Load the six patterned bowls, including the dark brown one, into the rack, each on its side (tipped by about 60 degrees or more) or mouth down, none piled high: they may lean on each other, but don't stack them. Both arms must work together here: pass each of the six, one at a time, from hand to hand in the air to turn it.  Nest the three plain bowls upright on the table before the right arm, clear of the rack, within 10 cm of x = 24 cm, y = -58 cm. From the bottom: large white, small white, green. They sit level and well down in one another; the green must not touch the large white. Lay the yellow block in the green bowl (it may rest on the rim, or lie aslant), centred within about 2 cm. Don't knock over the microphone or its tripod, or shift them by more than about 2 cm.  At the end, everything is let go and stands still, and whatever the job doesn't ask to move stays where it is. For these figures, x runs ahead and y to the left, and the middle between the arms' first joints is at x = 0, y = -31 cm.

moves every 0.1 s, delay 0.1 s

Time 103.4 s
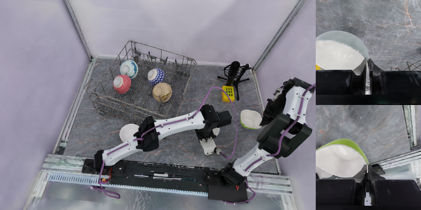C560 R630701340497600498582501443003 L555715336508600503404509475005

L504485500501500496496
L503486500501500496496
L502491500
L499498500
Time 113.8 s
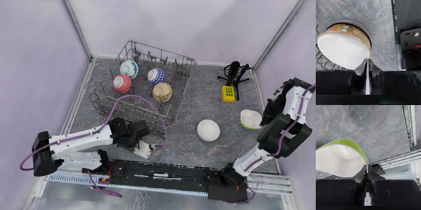C560 R630701340497600498582501443003 L465712319505599512459513410003

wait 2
L501488498502500499497
L500477497504500498497
L501458495507500497497
L500443493510500496497
L515439491511503495497
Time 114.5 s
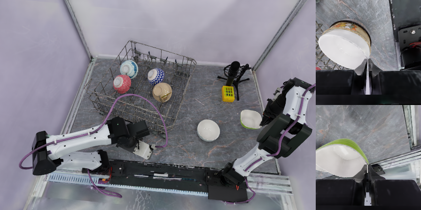C560 R630701340497600498582501443003 L466706317507599513457515411003

L527443490510505495497
L545454491509508496497
L558462493509510496497
L568467494509513495497
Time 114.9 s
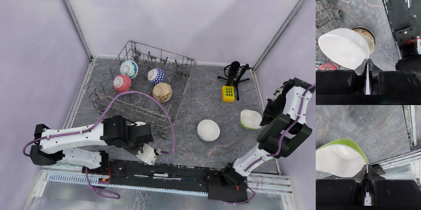C560 R630701340497600498582501443003 L478689311516598515447521418003

L574467495508515492497
L579469502508517490497
L583473508508520490497
L585488518508522493497
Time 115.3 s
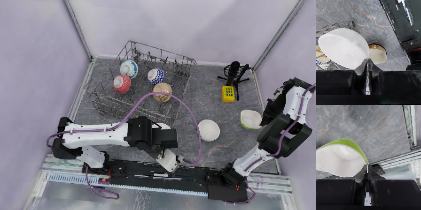C560 R630701340497600498582501443003 L500682308521597514436524427003

L585498525507524494497
L580509536506524496497
L577515544506523497497
L575518547506524498497
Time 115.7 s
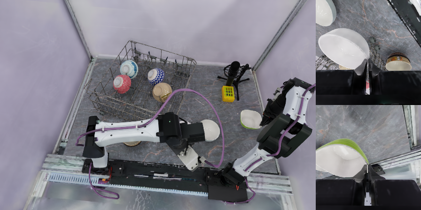C560 R630701340497600498582501443003 L524685314523597511423525442003

L574519547506524498497
L570518543505524498497
L564516541505522498497
L548509532505518498497
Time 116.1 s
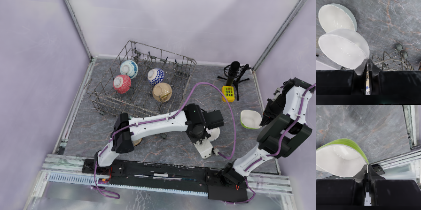C560 R630701340497600498582501443003 L545696329522597508412523458003

L532503523504515499497
L514495512503510500497
L505489505503507499497
L500488503503504499497
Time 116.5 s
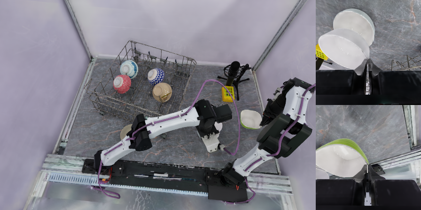C560 R630701340497600498582501443003 L557701335523597506407524470003

L498489502502502499497
L499488503502501498497
L501488503503501497497
L502488504503500496497
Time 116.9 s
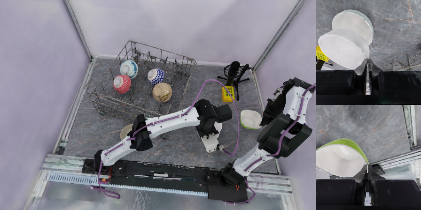C560 R630701340497600498582501443003 L556701335521598506406522473003

L502488504503500496497
L502488503502500497497
L501489503502499497497
L500490503502499498497
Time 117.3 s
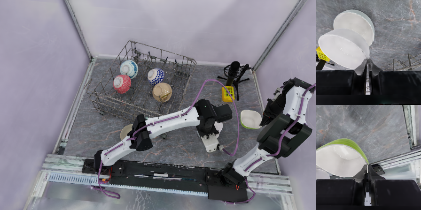C560 R630701340497600498582501443003 L556701335522597506406523473003

L499492503
L500493502
L500496501
L500498501
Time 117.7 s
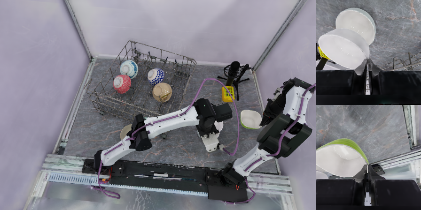C560 R630701340497600498582501443003 L556699336524597507407525474003

hold
hold
L502510498499498499497
L504520497499497499497
L505529496499496499497
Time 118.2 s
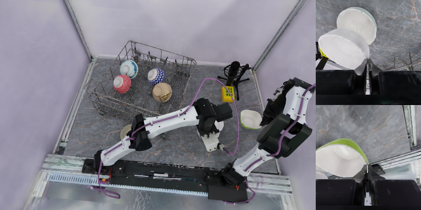C560 R630701340497600498583501443003 L556699336524597507407525473003

L507534496499495499497
L509534496499496498497
L508531496499497498497
L506527497500498497497
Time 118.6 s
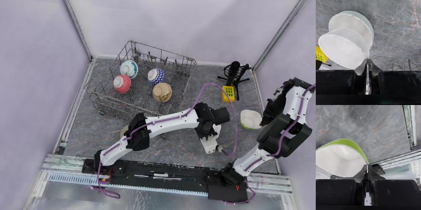C560 R630701340497600498583501443003 L556708336523597507408524470003

L506524497500499497497
L505522496
L506521496
L504517495
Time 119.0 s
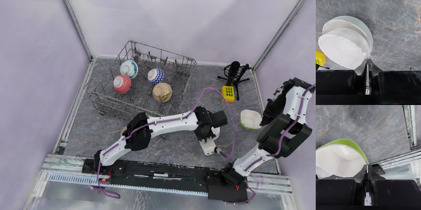C560 R630701340497600498583501443003 L557714336524597508408526470003

L502512495
L500509495
L499508495
L498508495
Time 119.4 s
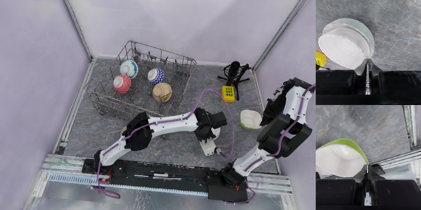C560 R630701340497600498583501443003 L558716336526596508409527470003

L499508494
L499507495
L499505496
L499504497
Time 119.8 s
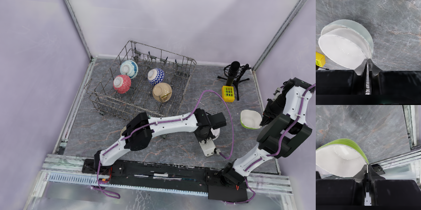C560 R630701340497600498583501443003 L558717336526596508409527469003

L499503498
hold
hold
hold
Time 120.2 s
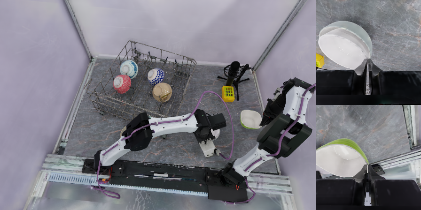C560 R630701340497600498583501443003 L558717335525596508409526469003

hold
L500500500500500500514
L500500500500500500511
L500500500500500501510
L498502499
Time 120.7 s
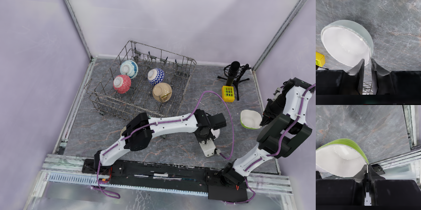C560 R630701340497600498583501443003 L558717336526596509409528469014

L497504499
L497504499
R490499499 L497504499
R481499498502500501498 L498503499
R463498495503500501498 L497493499
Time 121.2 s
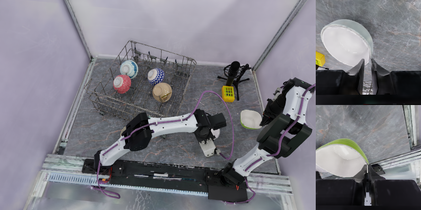C560 R630701339497600497582501443003 L558717336526596509409527469014

R449496495505501502498 L497482499
R434494497506500503498 L495471498
R428495498507501504498 L493464498
R425497497507503504498 L484462498498497499500
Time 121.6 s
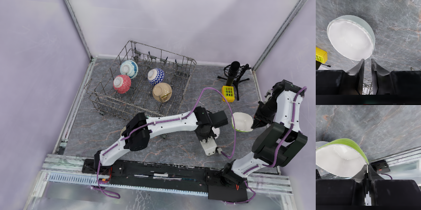C560 R615700335497600500584503446003 L558710336527596509409528469014

R425498497507504505498 L476462499498494497500
R431499498506505505498 L459458503496485492500
R438499499505506505498 L448450506495478486500
R452501501504507504498 L442443511494471480500
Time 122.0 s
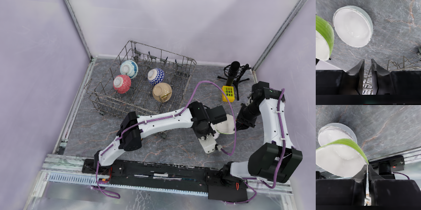C560 R593698332494600506586508449003 L550698334529595510412531463014

R463502503503507504498 L445438517494467475500
R478502505502507503498 L448442517493466473500
R488502506501506502498 L450448515492466474500
R493503506501504502498 L449453514491466474500
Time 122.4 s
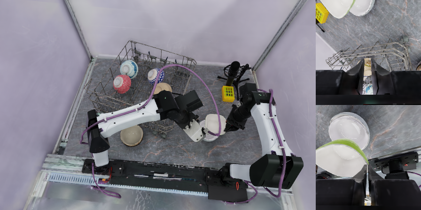C560 R583698331492599509584511447003 L530676338546587519436547439014

R495503505 L449453514491466474500
R495503505 L445458515491464473500
R495502505 L442461516491462473500
R495502504 L438473518490461472500
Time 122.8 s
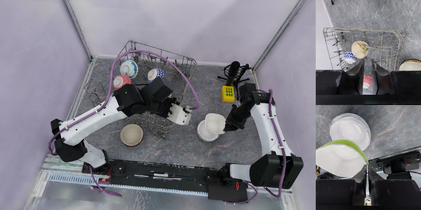C560 R583698331492599510582512444003 L507657342560572534480555419014

R496502503 L437480520491460471500
R498502502 L436492521491459471500
L439497521491460469500
L441500522492460468500
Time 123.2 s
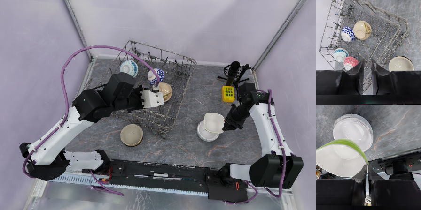C560 R582698332491599511582513444003 L486652345560560553523550416014

L442502523493462468500
L444501523493464467500
L445501523494465467500
L450500522495469468500
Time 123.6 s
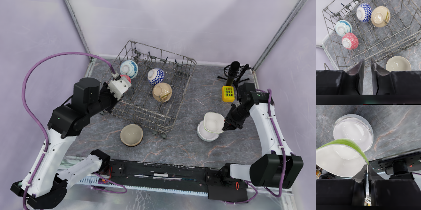C560 R582699332491599510582513444003 L460652349545548576571532438014

L456502521496474470500
L471501518498483475500
L482500516499490480500
L498499513501499487500
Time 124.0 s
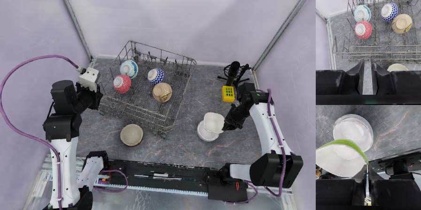C560 R582699332491599510582513444003 L442653352526542587595508468014

L504499512502503492500
L505501512502504495500
L503502512501503497500
L501503512501502498500
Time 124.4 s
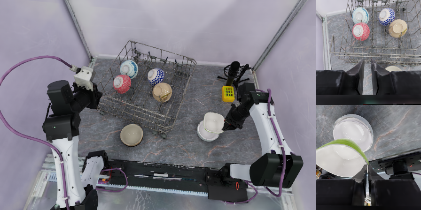C560 R582699332491599510582513444003 L442652352528540587595501469014

L500502512
L500503511
L500501508
L500500504
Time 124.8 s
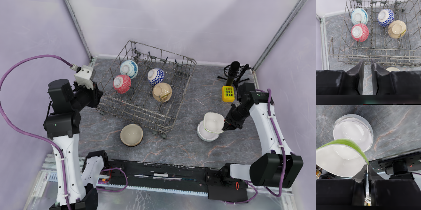C560 R582699332491599510582513444003 L442653354530539587595500467014

L500498501
hold
hold
hold
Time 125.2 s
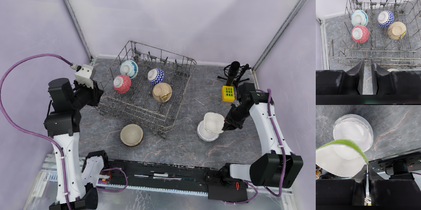C560 R582699332491599510582513444003 L442652355531538587594500467014

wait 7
R500509499
R499519499
R499528499
R498532502
R499530506503500499498
R499528509505500499498
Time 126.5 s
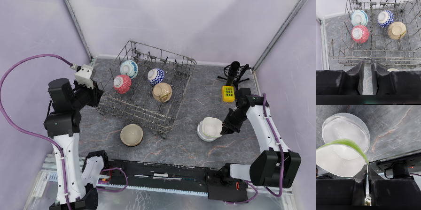C560 R582707330491599505582511444003 L443652355531538587594500467014

R500523510505500499498
R500520509505500499498
R500517508504500499498
R500516507503500499498
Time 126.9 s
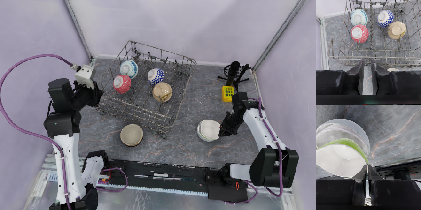C560 R581715331491599507582512444003 L443652355531538587594500467014

R501511505
R501508503
R501505501
R501504500
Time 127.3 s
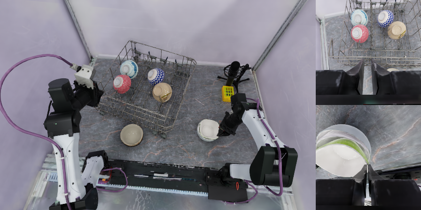C560 R581717332490599509582513445003 L443652355531538587594500467014

R501503500
R501503500
R501503500
R500502500
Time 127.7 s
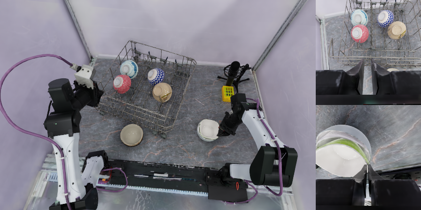C560 R581717332490599509582513445003 L442652355530538587594500467014

R500502500
R500502500
R501502500
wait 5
R501501500500500499514
R501501500500500499511
R501500500500500500509
R501497502
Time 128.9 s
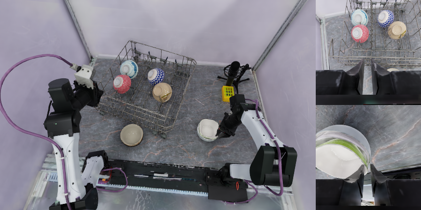C560 R581719331491599508583512445014 L442652355530539587594500467014

R501496502
R501496502
R500496502
R500496502
R500486501
R501476499
R499464495501498500500
R497458490500495500500
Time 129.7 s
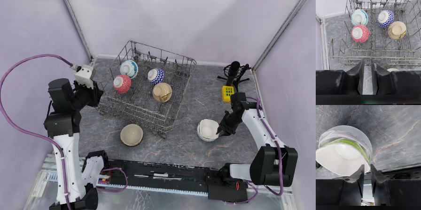C560 R581715333491599510583513445014 L442652355530539587594500467014

R484463484501484499500
R472472480502473497500
R459481476503461496500
R455484477505456494500
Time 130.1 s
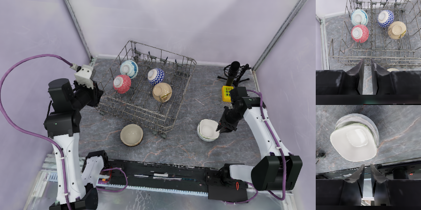C560 R574704331490599513592514464014 L442652355530539587594500467014

R456483482507454494500
R457483485509454493500
R459483487509454493500
R459484488509454493500
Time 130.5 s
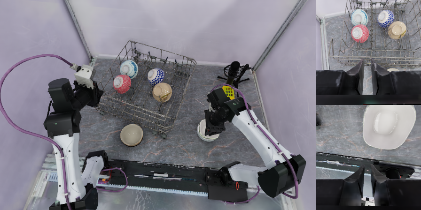C560 R559699326487598515599512506014 L442652355530539587594500467014

R459486489509454492500
R459487490509454492500
R459487490510453492500
R459486491511453492500
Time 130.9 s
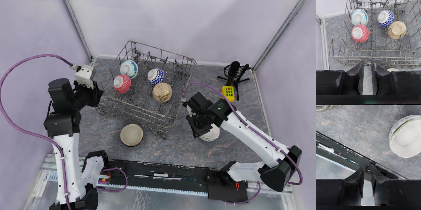C560 R544694323483597517586505551014 L442652355530539587594500467014

R459486491511452492500
R458486492511452492500
R458486492511452492500
R458486492511451492500
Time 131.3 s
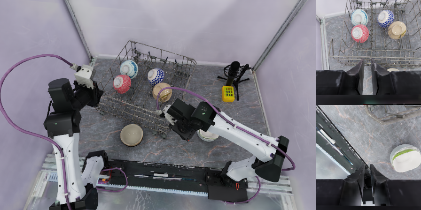C560 R526689319479596518548494588014 L442652355530539587594500467014

R458489493511451492500
R458491494511450492500
R458497498510450491511
R457501500510449490511
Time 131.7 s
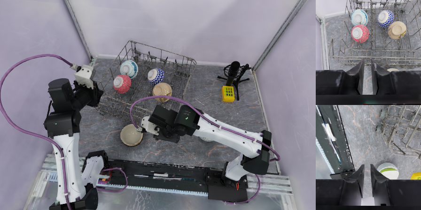C560 R513686316476596517509485599015 L442652355530539587594500467014

R457509504510449489508
R457515505509448488500
R458522508508447487500
R456526511507447487500
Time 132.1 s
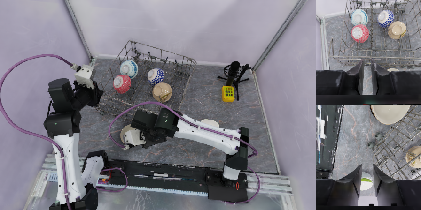C560 R497690319478597513457478588024 L442652355530539587594500467014

R459532511506450488500
R463536509506452488500
R474534503504463491500
R480528500502473496500
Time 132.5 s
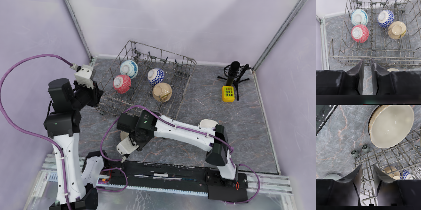C560 R487700323486598511426482565024 L442652355530539587594500467014

R486515498501483500500
R491509497501489501500
R495506496500493501500
R497505495499495500500
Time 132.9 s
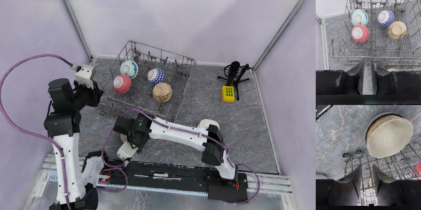C560 R483704324486598511416482552024 L442652355530539587594500467014

R498504495499496500500
R498502494499496500500
R498502494499497500500
R499502495
